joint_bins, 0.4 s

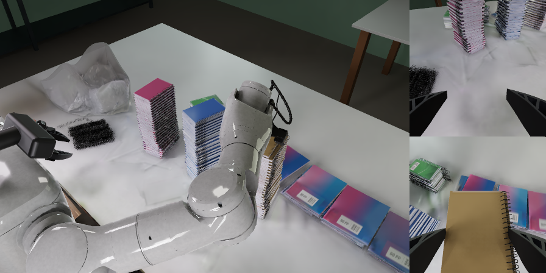R joints 23 -54 -24 -73 133 49 -30, 632 -173 314, 55 12 -83, 23 -97 1, 80. L joints 122 -79 -153 -121 2 29 -84, 258 408 154, 75 -33 -58, -40 -92 0, 90. Camera -70 -608 1038, 54 52 -66, 70 -72 -1

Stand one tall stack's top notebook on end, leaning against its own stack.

163 169 111 59 114 122 128 217 128 128 128 128 128 128 128 255
